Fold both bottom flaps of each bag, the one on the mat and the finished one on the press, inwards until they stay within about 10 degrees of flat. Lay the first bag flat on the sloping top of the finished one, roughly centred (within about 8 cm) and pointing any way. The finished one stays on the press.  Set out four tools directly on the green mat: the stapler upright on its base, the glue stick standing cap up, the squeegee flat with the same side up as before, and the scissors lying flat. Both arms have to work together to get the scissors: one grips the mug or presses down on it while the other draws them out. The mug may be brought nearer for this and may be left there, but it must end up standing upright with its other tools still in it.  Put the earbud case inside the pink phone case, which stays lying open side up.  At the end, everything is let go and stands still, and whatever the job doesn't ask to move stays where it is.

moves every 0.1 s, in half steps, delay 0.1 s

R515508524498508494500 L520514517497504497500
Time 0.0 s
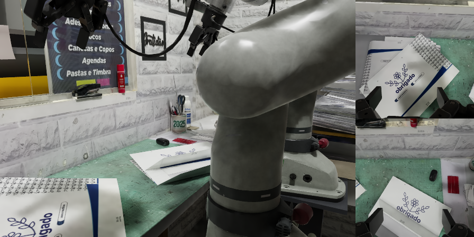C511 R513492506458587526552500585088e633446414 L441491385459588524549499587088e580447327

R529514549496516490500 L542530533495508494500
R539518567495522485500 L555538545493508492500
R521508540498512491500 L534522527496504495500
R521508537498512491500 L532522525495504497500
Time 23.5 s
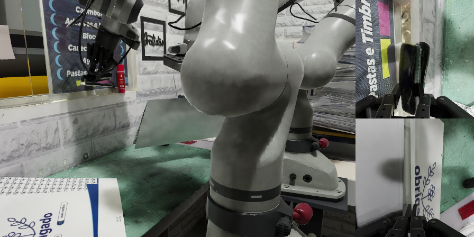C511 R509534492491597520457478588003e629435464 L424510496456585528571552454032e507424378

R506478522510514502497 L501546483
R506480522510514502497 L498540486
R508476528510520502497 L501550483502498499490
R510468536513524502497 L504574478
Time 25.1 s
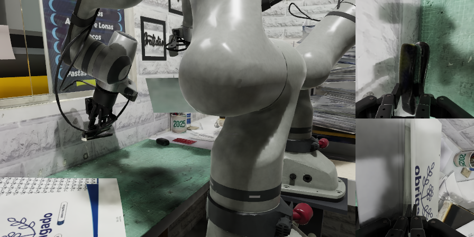C511 R517516514504588547505453588003e627432453 L424556489461588529577548458032e492434389

R512484526507516499497 L495554504
R522488529507518499497 L493542504503498497490
R535486541509524498497 L496546501502496499490
R536484545509524498497 L500562503502498496490
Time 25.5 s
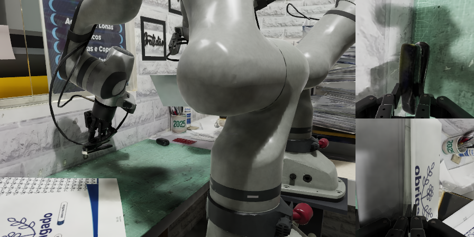C511 R522513520512586550518448584003e624430450 L423568489463588529579546460032e487440394

R535486544509524498497 L498552504
R545488546509528495497 L493526501
R541490544507524496497 L500518500
R538490544506524498497 L504520505
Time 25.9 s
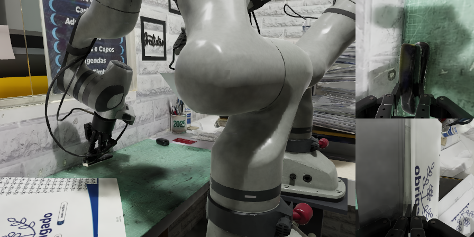C511 R530511529524582551531443576003e620428447 L423578489464589529580545461032e485445399

R545490546507528496497 L498516501
R545490546506526495497 L496510498
R538490544507524496497 L500508497
R543490547507526496497 L502508499
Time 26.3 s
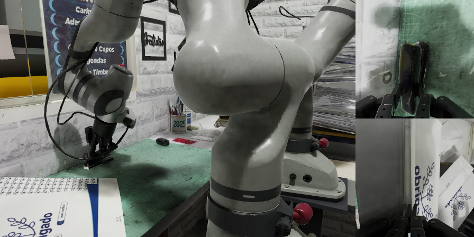C511 R539509538535580549543439567003e615426446 L423581490464589530580545461032e485447401

R544490544506524495497 L502508499
R541490547505524496497 L502508499
R543490547507528496497 L502508499
R543492550506526498497 L500508497
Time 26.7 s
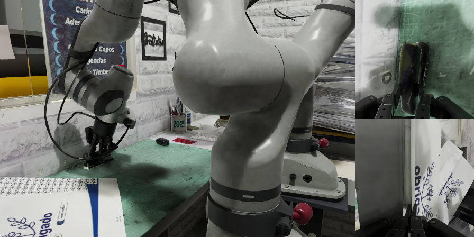C511 R548507547546576545553436555003e609423447 L423581490464588530580546461032e485447402

R540496550505524496497 L500508497499500498522
R542496551505524496497 L502508499499500498523
R546496556505526496497 L500508497499500498523
R541498557503526497497 L502504499502500499515
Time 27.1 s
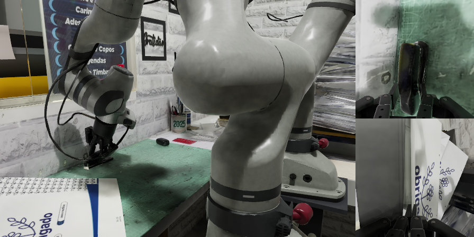C511 R558507557556574538560433543003e601421451 L423582490464589529580545461043e485448402

R540500555502524499497 L500498500502500499506
R544502557502526499497
R526500536502516499497
R523502536502516499497
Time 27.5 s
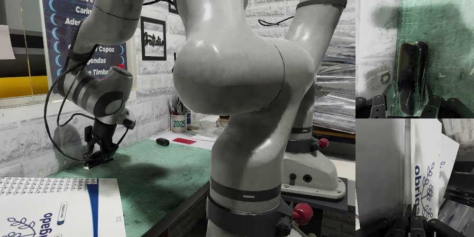C511 R567507567563572528566431531003e591419457 L423582490465589530580545461054e484448402

R530502543502520499497
R548502564500526497497
R526502546499516498497
R521502540500516500497 L506484495
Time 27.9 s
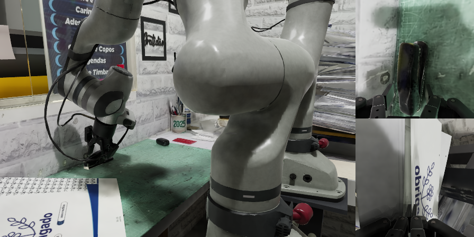C511 R574508576567571520568430521003e581420463 L423582490465589530580545461054e485447401

R534502545501520502497 L512468490
R549502563500526497497 L517456486
R526504546499516498497 L512472490
R519520531498512501497 L513464491
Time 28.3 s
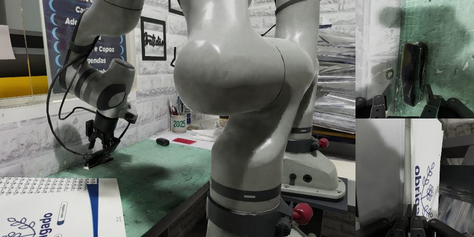C511 R581509586570571510570430510003e570423471 L425576488465589530580545461054e487443398

R532536525501512504497 L515448493
R547548536501514504497 L516430488
R527552525499506508497 L515430487
R507544508499502511497 L516444491
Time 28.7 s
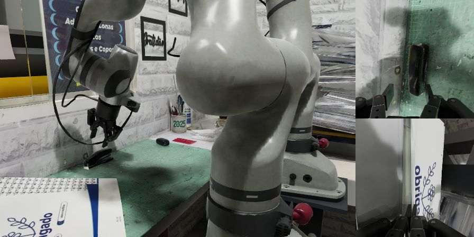C511 R587517591568573504573431505003e564426477 L428564486464589530580545461054e491436391

R507536499501500513497 L512448492
R510532499501500510497 L512456492
R507530502501500510497 L507480496
R504528502499500508497
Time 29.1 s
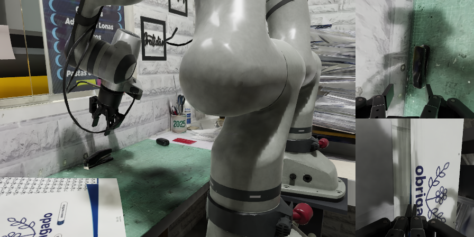C511 R588524591563578504578437504003e564427479 L430554485465589530580545461054e495431385

R505524503499500508497 L500506503
R505518503499500508497e511500506 L498502504
R503510500 L498498504
R503510500500500506497
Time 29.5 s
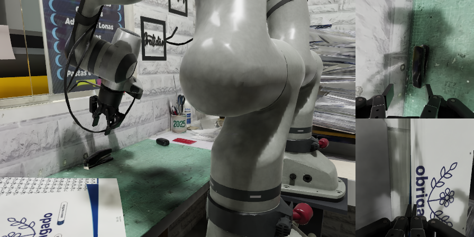C511 R589529591558581503581442505003e565427480 L431554485465589530580545461054e496430385

R501512502
R501514502500500506497
R504512502
R503508500501500504497
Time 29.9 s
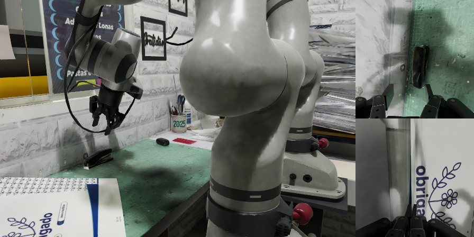C511 R589531591556583503583444505003e566427481 L431554485465589530580545461054e495430385

R501504502
hold
R500500500500500500540
R500500500500500500540
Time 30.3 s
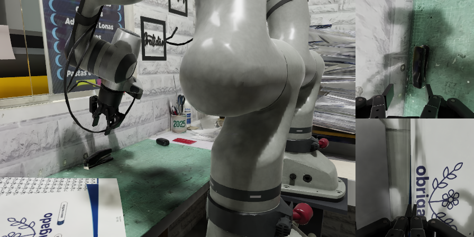C511 R590532591555584503584445505004e566427481 L430554485465589530580545461054e495430385

R500500500500500500540
R503500500500500500536
R500500500500500500526
R500500500500500500517
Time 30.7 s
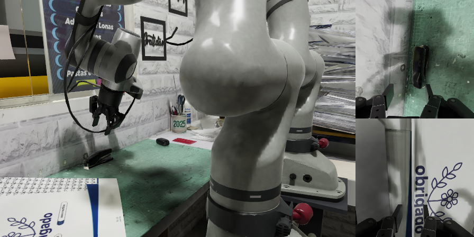C511 R590532591555584503584445505040e566427481 L430554485465589530580545461054e495430385

R500500500500500500507
hold
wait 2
R482502500499500517500 L508476512505488493507
R463506497498500534500 L514452522509474486507
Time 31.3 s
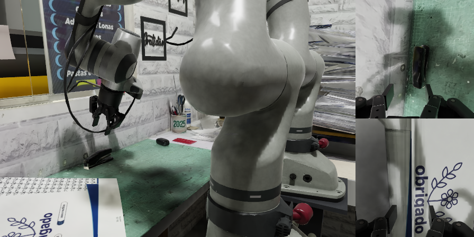C511 R589532591553585503584447505052e566427481 L431554486465589530581545463055e496430384

R461520497497498537500 L519436528510468484505
R469536498498498528500 L521440524507468483500
R476552500499500517500 L519446525508468482500
R489548502499500511500 L518446524508468482500
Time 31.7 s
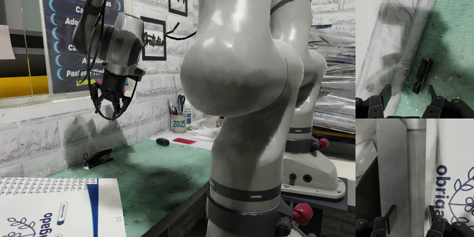C511 R582537591534594502594466506052e569426480 L434542492468590529592537486061e500428382

R496534501 L519442525510468484500
R497526500 L521442527510468484500
R497516500500500503500 L522444534512470484500
R498514501 L523446538514470485500
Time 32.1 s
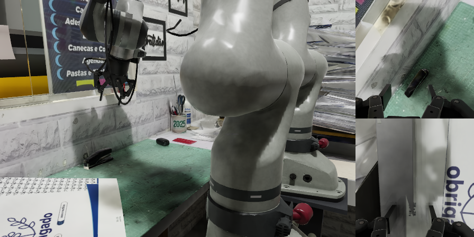C511 R581543591530595502595470506052e568427482 L437530498472591530596526511061e504426381

R500508503 L515468524509482492500
R501508502 L517472525509484495500
R501508502 L516466537513478494500
R500508500 L517464538512482495500
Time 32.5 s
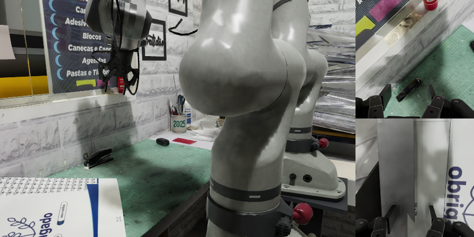C511 R581544591529596502595471506052e568427483 L440523504472590534594518529061e505426382

R500508500 L518468540510482496500
R500508500 L514470546513478497500
R500508500 L515470548513482497500
R500508500 L517468547513480497500
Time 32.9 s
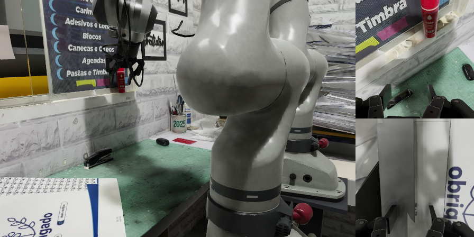C511 R581544591529596502595471506052e568427483 L444515514470587538589512544061e506426384

R500508500 L511468543514480498500
R501508502 L515468545513482499500
R501508502 L512486526506490498500
R500508500 L503488516504492499500
